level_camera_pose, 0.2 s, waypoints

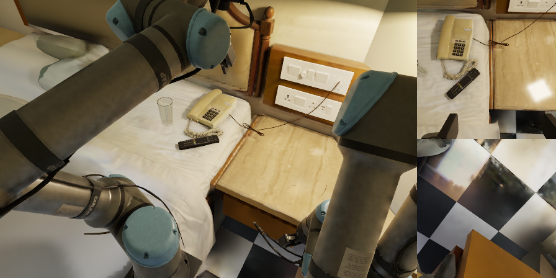R 301 894 452, -3 98 22, -99 0 -16, 87. L 7 357 671, 22 88 42, 88 1 -47, 88. Camera 1047, 0 68 74, 100 0 0
R575724363497598522401500484087 L502589418522588542588501453088

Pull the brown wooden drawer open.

R574741366495594532401500486087
